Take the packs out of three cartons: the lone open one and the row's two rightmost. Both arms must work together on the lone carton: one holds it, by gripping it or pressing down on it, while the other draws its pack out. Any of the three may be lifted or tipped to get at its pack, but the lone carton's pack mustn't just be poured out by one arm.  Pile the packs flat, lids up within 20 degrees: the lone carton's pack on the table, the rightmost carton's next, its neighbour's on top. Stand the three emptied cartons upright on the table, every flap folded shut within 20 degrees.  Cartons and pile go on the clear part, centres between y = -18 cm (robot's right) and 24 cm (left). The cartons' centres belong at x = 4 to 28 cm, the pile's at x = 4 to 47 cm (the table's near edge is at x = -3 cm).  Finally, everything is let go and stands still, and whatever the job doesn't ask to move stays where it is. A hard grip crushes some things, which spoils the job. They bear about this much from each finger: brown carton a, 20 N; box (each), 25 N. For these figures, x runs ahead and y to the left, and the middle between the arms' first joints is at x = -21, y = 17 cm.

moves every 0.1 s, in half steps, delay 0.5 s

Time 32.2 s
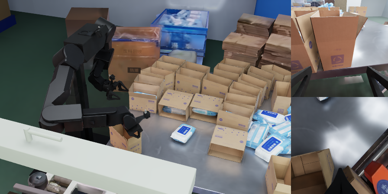C534 R491772563537592516543499410000e400715533 L465794690588517456455499411099e437765776

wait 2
R497500510 L526508491
R492500518 L550516480
R493536515 L560514483
R498572505 L548514485
R485554512 L524514483
R475522524498502507500 L515510476
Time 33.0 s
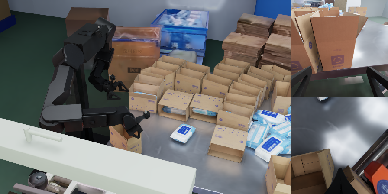C534 R491772564537592516542499409000e399716533 L468796689588518455455499411099e439766775

R469494539 L515502476
R464494547 L515500482500498500500
R461516539 L525498487500486500500
R468530535 L533496484499476498500
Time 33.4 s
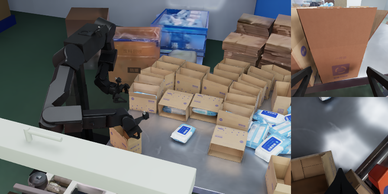C534 R490780567538591517542500409000e399717534 L476798687588517456455501411099e444767773

R476544523 L533492480497468497500
R481550519 L533492484497464497500
R489482510499478503500 L517496488497480499495e462524460
R494414508501458502500 L507496491497496499495e466508489
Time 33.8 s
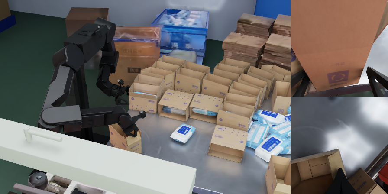C534 R484780575538591516542499409000e398719534 L481800684591519462461501408099e444772767

R512416487496476495500e493468492 L497506510503498501491
R518456472493498492500e490488497 L490508508503498503491
R500500494 L492502501501500502491
R496510499 L492502501500500500491
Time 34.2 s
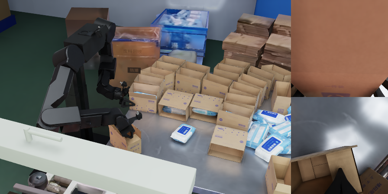C534 R479785580533592520549502413000e397719534 L487798680596516478478499403098e442777760

R501504496 L492502503500500500495
R502504495 L491504503501500502495
R502502495 L494504502501500502495
R501502497 L494502500501500502505
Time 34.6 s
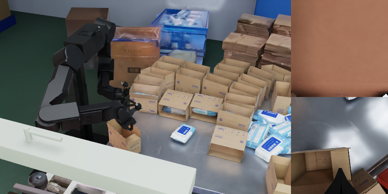C534 R481773579533591523558500419000e396716533 L488798681596516479479500402088e439777758

L494502500
hold
hold
hold
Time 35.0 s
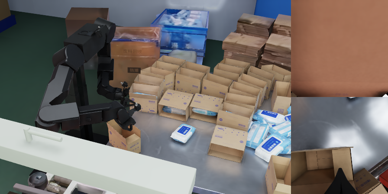C534 R481773579533591523558500419000e396716533 L487798681596516479479500402088e439777758

hold
R466498548500490500500 L488486489502508499500
R430496595500480500500 L477472478504516499500
R397490639503468501500 L479470465510526492500
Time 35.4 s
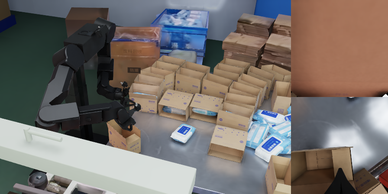C534 R481774579534592522558498418000e395716534 L487798681596517479479501402088e440777759

R391488641503468501500 L494468464514530485500e533492509
R395484635502470499500 L502472465516530479500e522490515
R395484639504468501500 L501484480521524482500
R431524603509476501500 L496486478523528481500
R468566552509488501500e491560522 L498482471520530480500
R498556488500502506500e482520509 L504474469520526478500
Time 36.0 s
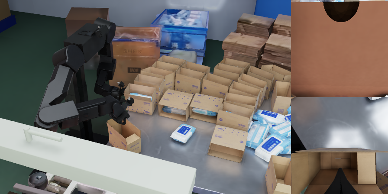C534 R465774599530592524569497428000e396721535 L481795675592517464462511408088e443776760

R517520464500506506500 L504476471522524479500
R538482457 L503480471524520479500
R536482447497504497500 L503478473524516477500
R535494443496504499500 L507480472525512476500
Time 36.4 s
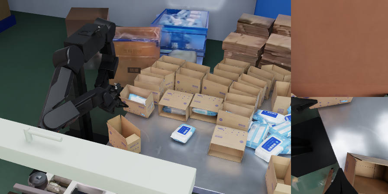C534 R455778616527591531579497439000e397727536 L477795671586517452449528419088e446775762

R540498439496504499500 L514478474527506474500
R539512442498506501500 L517480477529500473500
R534524446496508501500 L513482472530496472500
R523538458496506501500 L510486473532492471500
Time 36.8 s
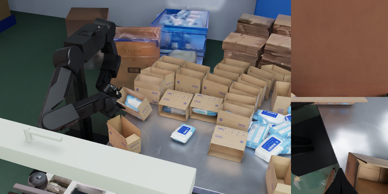C534 R458780611524591532579501439000e395726536 L473794666579519442442552437088e449774763

R518544468 L506488475532488471500
R509478478498484501500 L506488476534486469500
R503410490499462503500 L510488473534486469500
R498412446499462496500 L510488473534486469500
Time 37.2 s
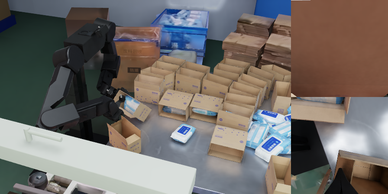C534 R463783603525592531579500438000e395724535 L473793662582519446453576455088e447775761

R483450393497468492500 L510488473535486468500
R458490358494476502500 L508488474535486468500
R465490360494478502500 L508488476534486469500
R487528409496492499500e473496503 L507490478532488471500
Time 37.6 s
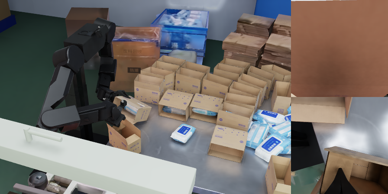C534 R464777601517591537589501455000e394718534 L472793658590513459475594476088e442779755

R509570452495506498500e494538506 L510488480533492473500
R516550515503504503500 L510488486532496478500
R536500540 L512484492529498479500e484504491
R556474537 L514478493525500481500e483502495
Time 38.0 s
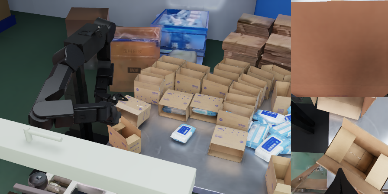C534 R455773583508591541598502478000e390710533 L472793655595505469495600500088e439782749

R550484533 L511480496522496486500
R536510536 L511474496522500486500
R534522530 L512478498522500486500
R527536516 L510478499524500485500
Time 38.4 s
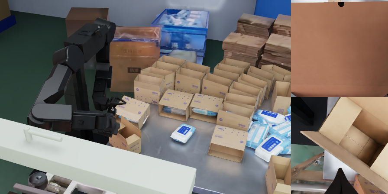C534 R458781580508593537597501476000e391714534 L471793653596496471512596527088e436783744

R520544508 L509480495524502485500
R510476503503482501500 L509486495512502492500
R501408502503462503500 L511488496
R550414520499460498500 L520492520497500499500
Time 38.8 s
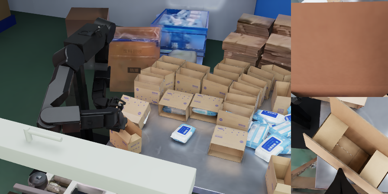C534 R467782586510592538597499477000e398719534 L472791653596493472519588543088e434783744

R591456540497466492500 L529494545494500500500
R593492577504464501500 L534496564494500500500
R589494577503464503500 L535496568494500500500
R561526534500482500500 L532496565492500501500
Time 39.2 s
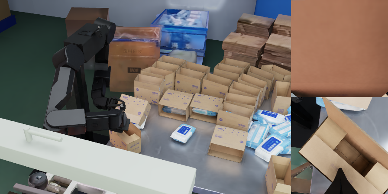C534 R469776588501592539600501495000e410722536 L472790653595491471523582552088e435783746

R532564506 L534496564492498501500
R470556475503506508500 L528482549485498505500
R444512463505506507500 L523466534477500508500
R450478450 L515458518467502514500
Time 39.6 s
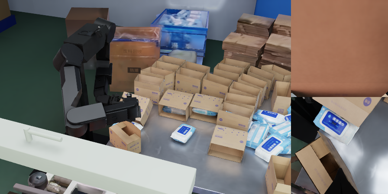C534 R486773601493592538598499521000e427724539 L476791664595492470522585547088e438779755

R446484451e434470468 L515460512462506518500e499484526
R452508473e448492485 L512470509459510521500e504482528
R456522478 L511482513456510524500
R469538485 L510486511457512522500
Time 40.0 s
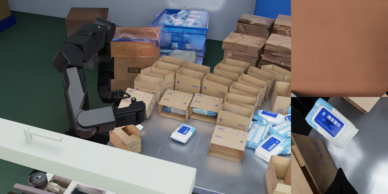C534 R483782599491592538598502521000e430728542 L479790672596494472517591539088e439775763

R477540489 L512488511459512523500
R490484495 L510488509457512524500
R497432503 L507486508457512522500
R495434517499486503513 L506490504459510521500
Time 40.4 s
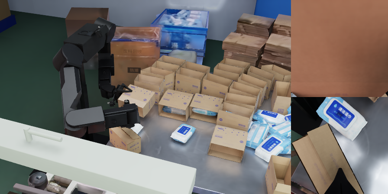C534 R475782591493592537598499520000e421726538 L479786674594503466500600509088e439772768

R504452528497476497513 L504494505461510520500e533488509
R504492564503468501529e569486514 L505496502459506521500e533494503
R501512587505460502519e584510527 L508498499462506520500
R509514584503458501528 L511496496462502520500
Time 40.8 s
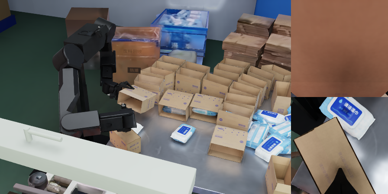C534 R473780591491591540598501520001e420726538 L480786676590510457477594473088e443768773

R513508584506460500519 L509494497460500519500
R515516578504462501528 L509494495460496519500
R514512576503464501519 L508494493462494520500
R515508573502464499528 L509492488461494520500
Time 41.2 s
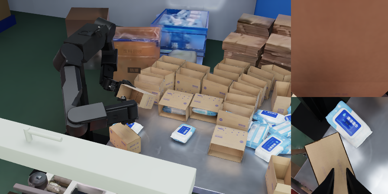C534 R474779602482591537592502540033e431721540 L480786678587513452460575447088e446767774

R513512578502462499519 L510486486458492519500
R505512581503462503528 L509480484456492520500
R509514580503460501519e588482573 L509478484454492521500
R501502551503476501511e556474544 L508474482455492518500
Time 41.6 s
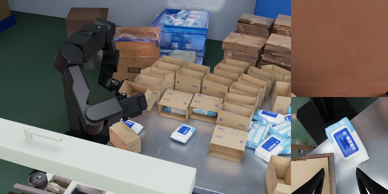C534 R476782616473590534580501560064e447723548 L480787679587515452452553430088e448768772

R496494514499490498500 L509472484456490520500
R495494491 L510470486470494511500e485506495
R498498488e499484492 L511468490487498498500e489502500
R495496493e500486494 L510480499494498496500
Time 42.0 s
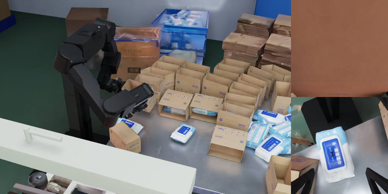C534 R479786633464589527560500580099e463721559 L481790679587519455452518414088e449770768

R497494491 L509484495494500496500
R495494498 L509486495
R496498501 L509488495
L507488495
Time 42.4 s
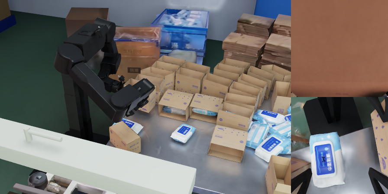C534 R479786634464589527559500581099e467719563 L481788678587520456455502411088e449771767

L505490496
L506492498
L504496499
L504496499
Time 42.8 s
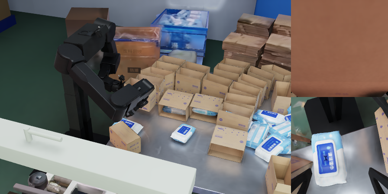C534 R479786633464590526558500581099e467718562 L481788678588519456455501411088e448771767

L504498499
hold
hold
hold
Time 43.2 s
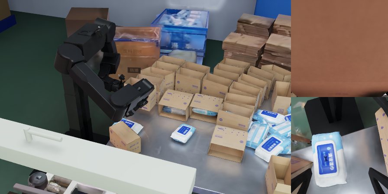C534 R479786633464590526558500581099e467718562 L481787678588518456455500411088e448771767

hold
R496512495505492507500
R490524489507486514500
R483534487505484515500e530448519
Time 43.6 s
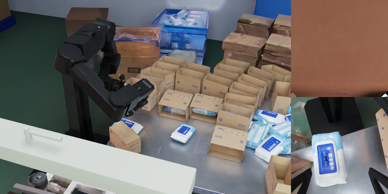C534 R479786633464590526558500581099e468717563 L482786678588517456455500411088e449771767

R489538476500480511500e537440527
R496534470498482513500 Le482500504
R498538482503484514500 Le479500506
R495546480500486511500 L496502506
R496548482499488509500 L491504503
R501556491499492504500 L496500499
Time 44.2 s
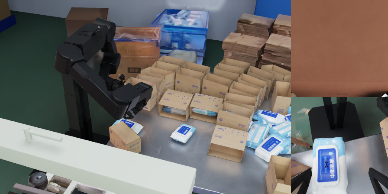C534 R475790631450582528547498588099e471712565 L482786677588517455454500411088e448771767

R499568498
R495574504
R485578505e493572517
R494552502e493550511
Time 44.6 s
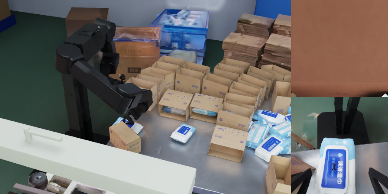C534 R473795628441576527539498592099e474709568 L482786677588517456455500411088e447771767

R500524506
R508506504
R511504502
R511506502497502497492
